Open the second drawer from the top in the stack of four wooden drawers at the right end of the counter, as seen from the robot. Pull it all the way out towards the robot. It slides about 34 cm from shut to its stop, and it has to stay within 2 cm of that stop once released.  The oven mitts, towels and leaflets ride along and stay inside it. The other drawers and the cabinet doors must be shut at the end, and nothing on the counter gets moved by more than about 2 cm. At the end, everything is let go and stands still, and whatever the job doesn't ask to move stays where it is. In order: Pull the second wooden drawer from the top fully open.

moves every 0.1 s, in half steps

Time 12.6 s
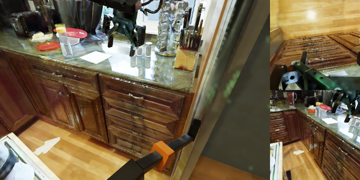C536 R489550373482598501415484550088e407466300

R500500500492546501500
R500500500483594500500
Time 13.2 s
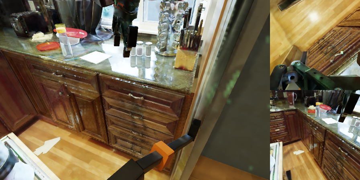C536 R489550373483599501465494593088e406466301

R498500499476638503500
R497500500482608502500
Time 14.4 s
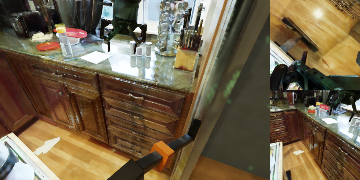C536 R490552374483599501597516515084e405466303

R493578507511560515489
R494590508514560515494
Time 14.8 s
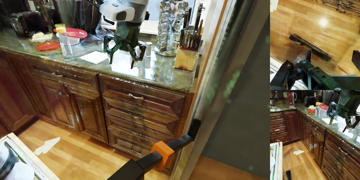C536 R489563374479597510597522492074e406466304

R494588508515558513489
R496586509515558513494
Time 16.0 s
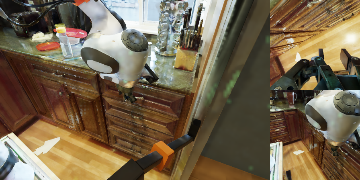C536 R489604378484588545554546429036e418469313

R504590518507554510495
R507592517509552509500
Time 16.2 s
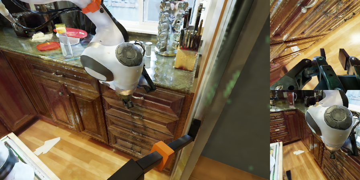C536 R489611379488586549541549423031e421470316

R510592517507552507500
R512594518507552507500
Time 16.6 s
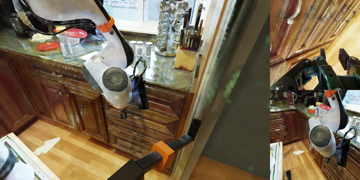C536 R488626381500583555512555417031e429475326

R525592530509552504500
R527594531509552504500
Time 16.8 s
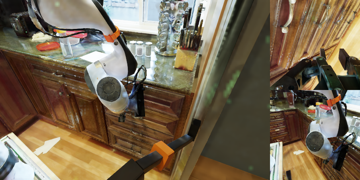C536 R488630382504582557503557418031e432478329

R525570523506534502500
R526564526504532501500
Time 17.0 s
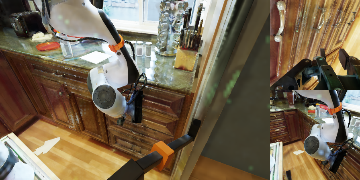C536 R489638384510581558490559420031e437482334

R526554529507530500500
R527550531507530500500
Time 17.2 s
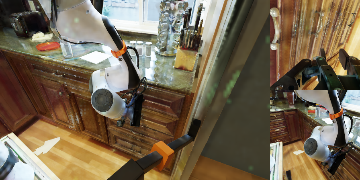C536 R490642385515580558483560421031e439485336

R519536526506522499500
R519532526506518499500
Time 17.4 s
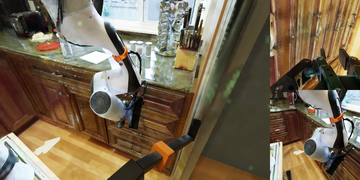C536 R491645386518580557478560423031e441488339

R519526526507516497500
R519524526508516499500
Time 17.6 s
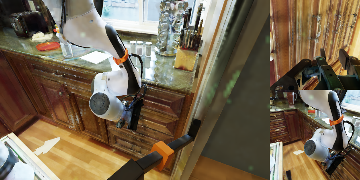C536 R491646387520579557475561425031e442489340

R518522523507514497500
R518520520507514497500
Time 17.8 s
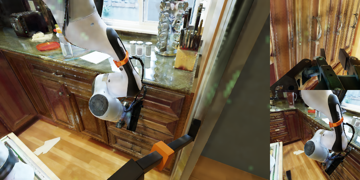C536 R492648388521579558472561426031e442490341

R518518520505512496500
R518518520505512496500
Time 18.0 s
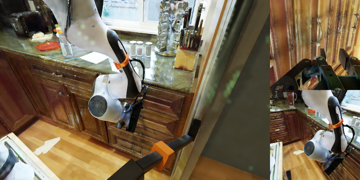C536 R492649389523578558469562428031e443492342

R516516519505510496500
R514512515505506496500
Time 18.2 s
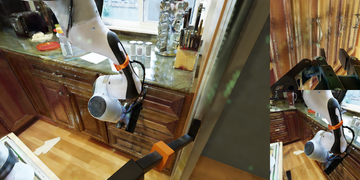C536 R492651390524578558467563429031e444493343

R515506510502504497500
R514502508
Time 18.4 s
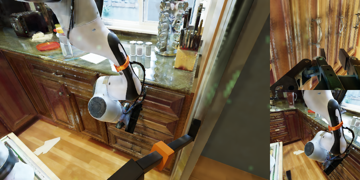C536 R492651390524578558467563430031e444493343

R514500508
R513498507
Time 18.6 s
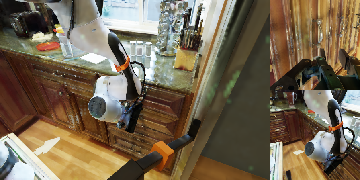C536 R493651390525578558466563430031e444493343

R511500505
R508502503
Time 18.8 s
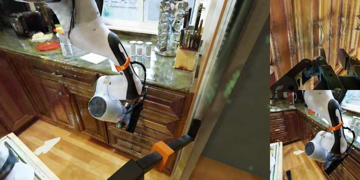C536 R494651391526577558466563430031e444493344

R503502502
hold
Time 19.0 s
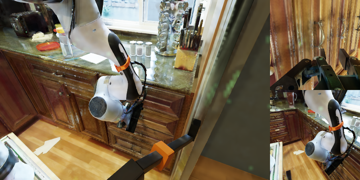C536 R494651391526577558467564430031e444494344

hold
hold
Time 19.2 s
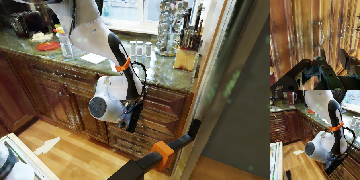C536 R494651391526577558467564430031e444494344

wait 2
R507516515
R513534529
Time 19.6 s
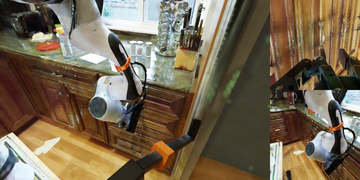C536 R494651391526577558467564430031e444494344

R522556545500498500500
R526574556
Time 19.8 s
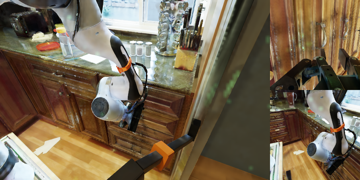C536 R496654395527577559468564431031e446498347

R524570549500496500500
R525574550
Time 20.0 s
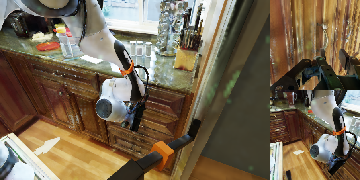C536 R498659399526576559469564430031e448503350

R529576553499496502500
R523560544
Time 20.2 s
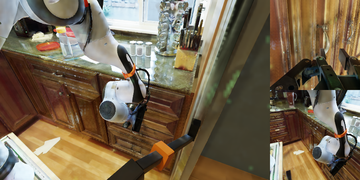C536 R500664402526576559470565430031e449507352

R520558541
R515556540
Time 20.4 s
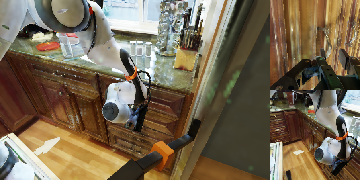C536 R502668405526576560471565430031e451512354

R513550537
R511546533
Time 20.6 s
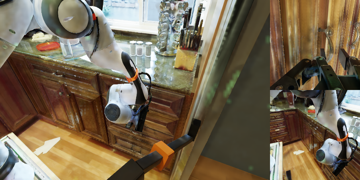C536 R503671408526575561472566430031e451515356

R508538523497504505500
R506530516497504505500
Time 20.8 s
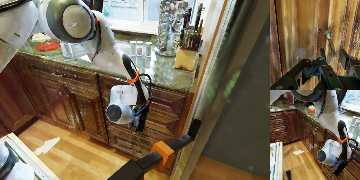C536 R504673410526575561472566430031e452518357

R502520511497504505500
R501512506495504507500
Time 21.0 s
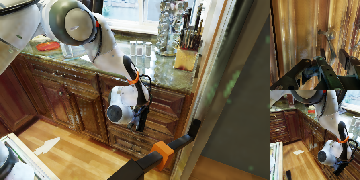C536 R504675410526575561472566430031e452520357

R498508503495506507469
R498506503497506508469
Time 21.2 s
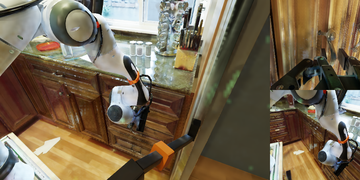C536 R504675411526575560472566430028e452520357

R496504502498506506472
R496504499498504506481
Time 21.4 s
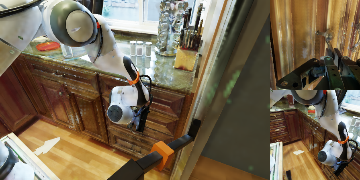C536 R504676410526576560472565430010e452520358

R497500505498504506490
R497500505498504506490e497500505
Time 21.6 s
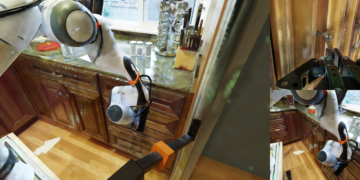C536 R504676410526576560472565429010e452520358

R489500485498504506490
R480500463498504506490
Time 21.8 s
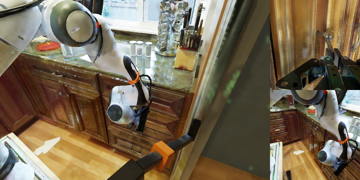C536 R504676410526576559471565429010e452520358

R467500437495504507490
R455500409495504507490
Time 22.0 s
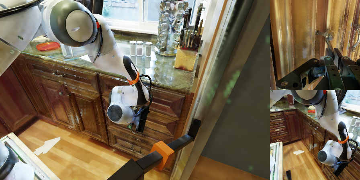C536 R504676410526576559471565429010e452520358

R448500394494504508490
R441500376493504507490
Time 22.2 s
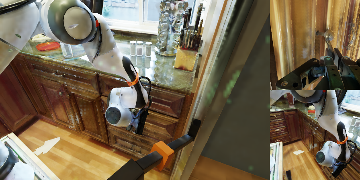C536 R502676405525577559470564429010e452518357

R438500367493504507490
R436500363491502506490
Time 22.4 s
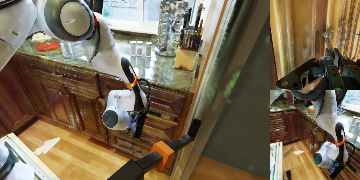C536 R499676399525577558470563429010e452516356

R445500382491502506490
R445500382491502506490
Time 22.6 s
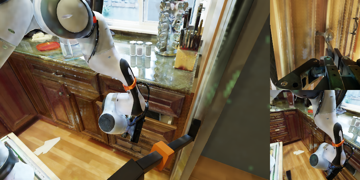C536 R496676392524579557469562428011e452514354

R444500379494502505490
R442500375494502505490
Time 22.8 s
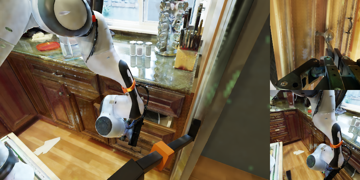C536 R494676387524579556469561427011e452513353

R449500389494502505490
R446500383492502504490
